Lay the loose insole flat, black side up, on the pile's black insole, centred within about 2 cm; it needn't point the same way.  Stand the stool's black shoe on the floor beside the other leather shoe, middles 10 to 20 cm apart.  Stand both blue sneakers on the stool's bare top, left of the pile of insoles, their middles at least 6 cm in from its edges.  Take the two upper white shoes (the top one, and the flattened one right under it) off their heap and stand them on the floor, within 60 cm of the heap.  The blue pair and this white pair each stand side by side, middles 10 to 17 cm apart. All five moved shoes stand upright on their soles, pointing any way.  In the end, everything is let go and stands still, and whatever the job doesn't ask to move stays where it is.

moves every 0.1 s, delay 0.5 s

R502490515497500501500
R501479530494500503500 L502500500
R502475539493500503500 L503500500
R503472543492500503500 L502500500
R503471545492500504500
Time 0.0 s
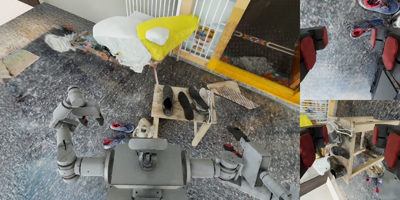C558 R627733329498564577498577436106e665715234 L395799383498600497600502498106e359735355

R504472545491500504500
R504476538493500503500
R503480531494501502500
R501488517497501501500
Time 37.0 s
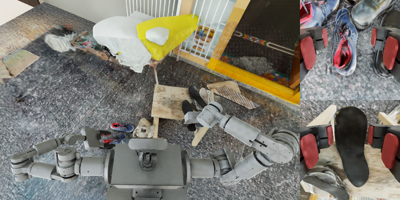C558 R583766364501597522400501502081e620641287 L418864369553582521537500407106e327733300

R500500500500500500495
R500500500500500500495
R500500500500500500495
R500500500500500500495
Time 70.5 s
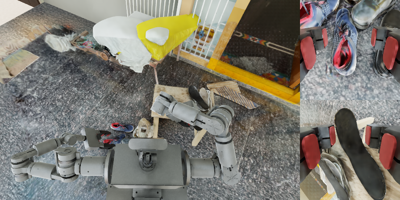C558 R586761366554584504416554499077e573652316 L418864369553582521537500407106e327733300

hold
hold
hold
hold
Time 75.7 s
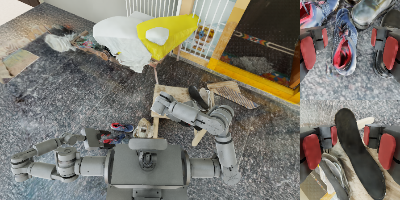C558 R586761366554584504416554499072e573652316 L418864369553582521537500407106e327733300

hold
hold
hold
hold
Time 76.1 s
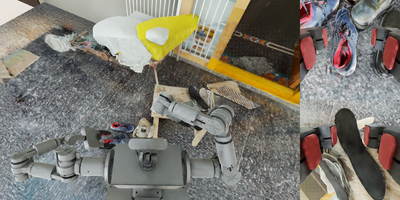C558 R586761366554584504416554499073e573652316 L418864369553582521537500407106e327733300

hold
hold
hold
hold
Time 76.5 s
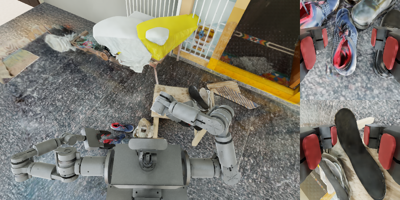C558 R586761366554584504416554499073e573652316 L418864369553582521537500407106e327733300

hold
hold
hold
hold
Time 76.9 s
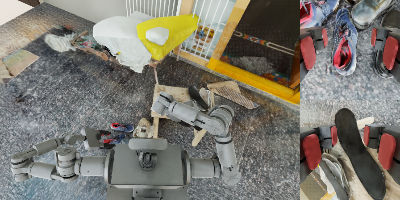C558 R586761366554584504416554499073e573652316 L418864369553582521537500407106e327733300

hold
hold
hold
hold
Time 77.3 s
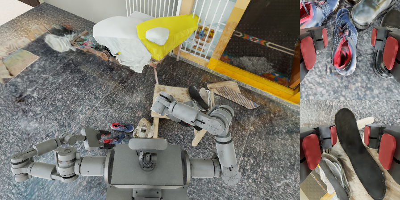C558 R586761366554584504416554499071e573652316 L418864369553582521537500407106e327733300

hold
hold
hold
hold
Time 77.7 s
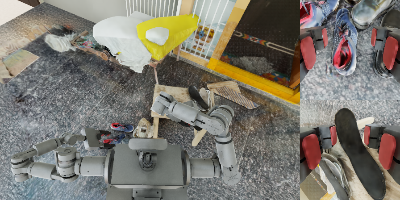C558 R586761366554584504416554499072e573652316 L418864369553582521537500407106e327733300

hold
hold
hold
hold
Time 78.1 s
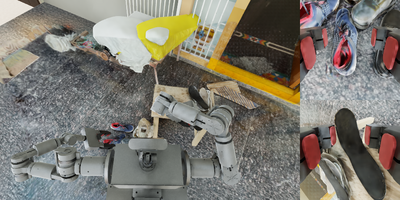C558 R586761366554584504416554499076e573652316 L418864369553582521537500407106e327733300

hold
hold
hold
R502502497502499506517
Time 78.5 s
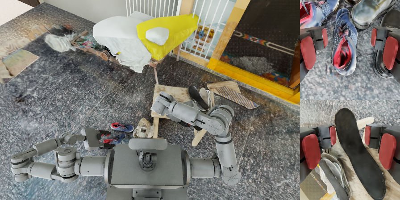C558 R586761366554584504416554499076e573652316 L418864369553582521537500407106e327733300

R504503494503498512514
R504503493504498515518
R505504492505497517513
R504505493505497518500e570485468
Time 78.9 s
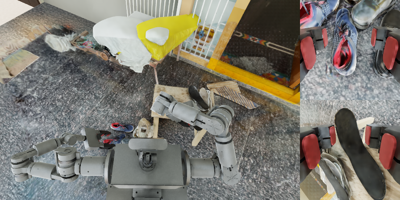C558 R586761366554584504416554499077e575651315 L418864369553582521537500407106e327733300

R504505494505497518500e572493470
R503506495505497518500
R503506495505497518500
R501504496504498515500
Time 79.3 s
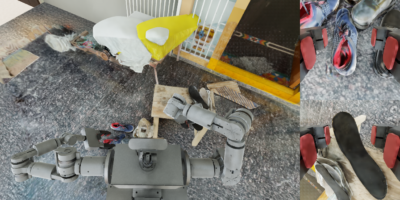C558 R588763363538592509408539499104e591644307 L418864369553582521537500407106e327733300

R498502496503499512500
R493501498502500506500
R488500497e489496493
R491500498e485494494
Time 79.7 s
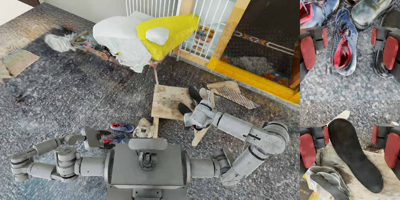C558 R589766360513598518401514496106e618641293 L418864369553582521537500407106e327733300

R491500498500501500500
R490500498500502500500
R490500498
R491500498500501500500
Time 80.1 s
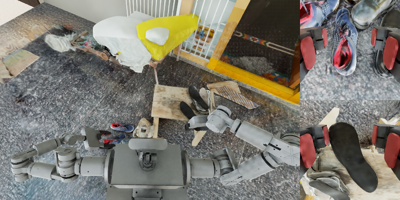C558 R588767358499598521400501495106e632645285 L418864369553582521537500407106e327733300

R492500498
R492500498500501500500
R493500499e487497496
R494500499e487497496
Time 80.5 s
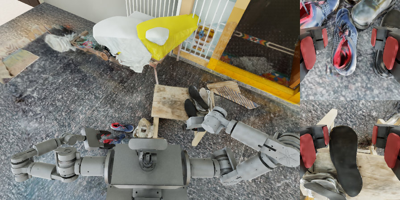C558 R584768357500598521400501496106e627643284 L418864369553582521537500407106e327733300

R494500499500501500500
R494500499
R495500499
R496500499
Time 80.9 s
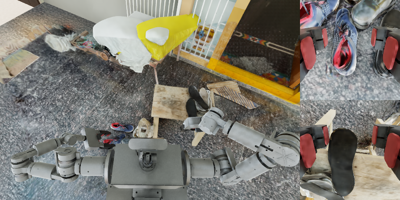C558 R580767356500598521400501498106e624642284 L418864369553582521537500407106e327733300

R496500499500501500500
R497500499
R497500499
R497500500
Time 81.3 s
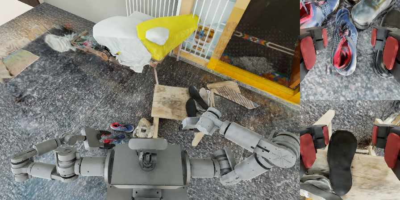C558 R578768356501598521400501499106e620641283 L418864369553582521537500407106e327733300

R497500500
R497500500
R497500500
R498500499500501500500
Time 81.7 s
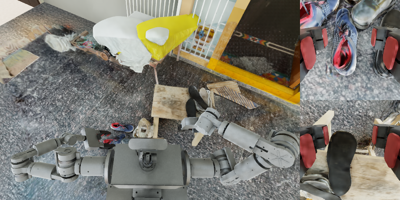C558 R577768355501598521400501500106e619641283 L418864369553582521537500407106e327733300

R498500499
R497500500
R497500500
R498500499
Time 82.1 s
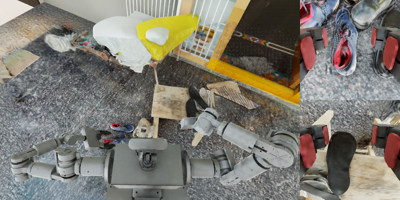C558 R575767356501598521400501500106e618640283 L418864369553582521537500407106e327733300

R498500499
R497500500
R498500500
hold
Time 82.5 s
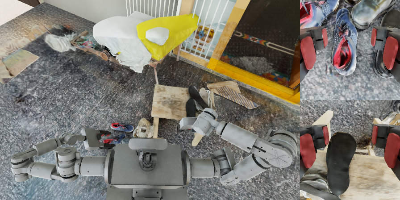C558 R574767355501598521400501500106e617640283 L418864369553582521537500407106e327733300

hold
hold
hold
hold
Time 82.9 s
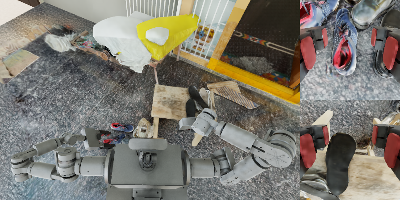C558 R573767355501598522400501500106e616640283 L418864369553582521537500407106e327733300

hold
hold
hold
hold
hold
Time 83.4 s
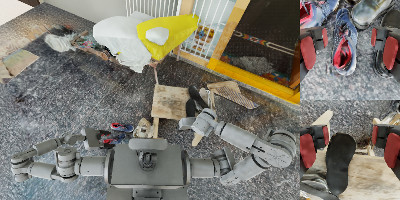C558 R573767355501598522400501500106e616640283 L418864369553582521537500407106e327733300

hold
hold
hold
hold
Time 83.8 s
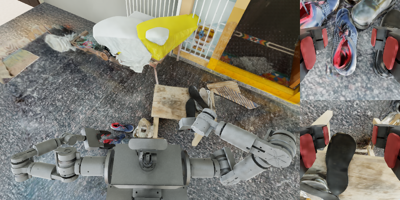C558 R573767355501598522400501500106e616640283 L418864369553582521537500407106e327733300

hold
hold
hold
hold
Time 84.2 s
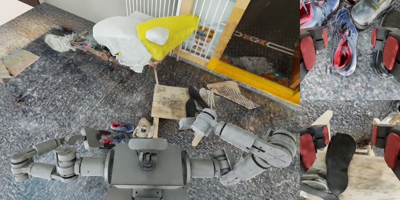C558 R573767355501598522400501500106e616640283 L418864369553582521537500407106e327733300

hold
hold
hold
hold
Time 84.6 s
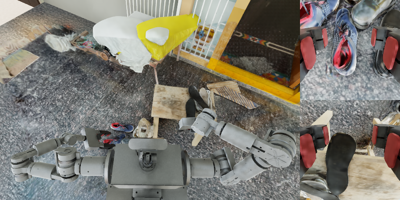C558 R573767355501598522400501500106e616640283 L418864369553582521537500407106e327733300

hold
hold
hold
hold
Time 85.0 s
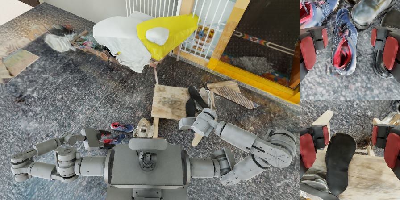C558 R573767355501598522400501500106e616640283 L418864369553582521537500407106e327733300

hold
hold
hold
hold
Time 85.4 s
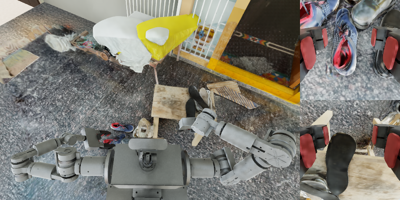C558 R573767355501598522400501500106e616640283 L418864369553582521537500407106e327733300

hold
hold
hold
hold
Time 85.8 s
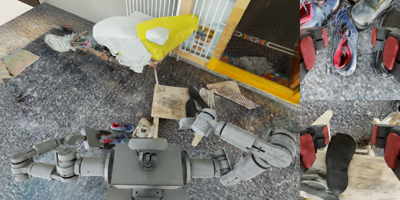C558 R573767355501598522400501500106e616640283 L418864369553582521537500407106e327733300

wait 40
R503500503500504500500
R506500505500507500500
R507500505500506500500
R505500504500504500500
R504500504500503500495
R503500505500504500495
R503500506500504500500
R503500505500503500500e502500507
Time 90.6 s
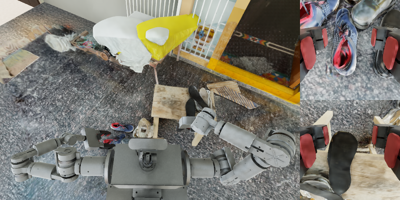C558 R574767357502598522400501506106e615640284 L418864369553582521537500407106e327733300

R503500504e503500507
R502500504500502499500
R501500503
R502500503500502500493
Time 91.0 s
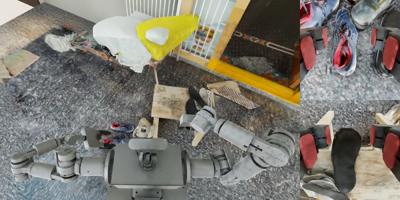C558 R576767359503598522401500512101e614640284 L418864369553582521537500407106e327733300

R501500503500502500493
R500499503
R501500503500501500500e505501504
R501500502e505501504
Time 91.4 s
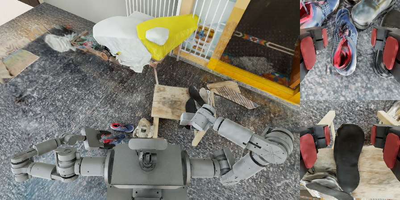C558 R577767360505598522401501516102e613640286 L418864369553582521537500407106e327733300

R502500502500502500500
R501500502
R501500502
R501500503
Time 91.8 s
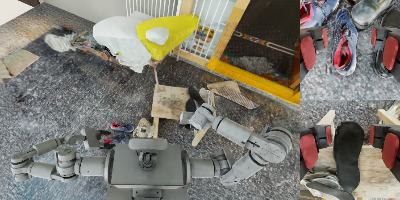C558 R577767362505597522402501518095e613640287 L418864369553582521537500407106e327733300

R501500502500501500500
R500500502
R500500502500501500500
R501500502
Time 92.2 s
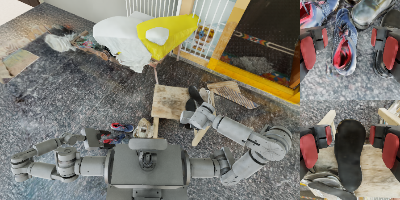C558 R578767362505598522402501519095e613640289 L418864369553582521537500407106e327733300

R501500502500501500500
R501500501500501500495
R500500501500501500493
R500500500500500500493
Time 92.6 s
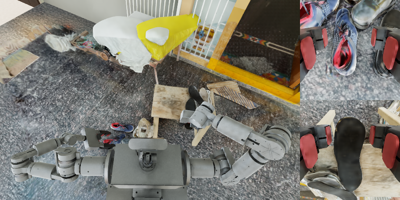C558 R578767363505598522402501520095e613640289 L418864369553582521537500407106e327733300

R500500500500500500493
R500500500500500500493
R500500500500500500493
R500500500500500500493
